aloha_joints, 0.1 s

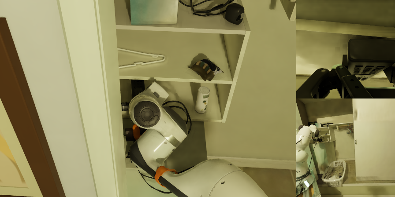R joints 22 31 50 -84 -58 148 44, 732 -419 848, 61 -47 -64, 62 79 0, 52. Camera 126 136 1658, 52 -51 -69, -70 -72 1
[0.387, 0.541, 0.868, -1.474, -1.012, 2.575, 0.776, 0.60]

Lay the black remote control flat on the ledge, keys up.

[0.303, 0.502, 0.941, -1.509, -0.940, 2.573, 0.681, 0.14]
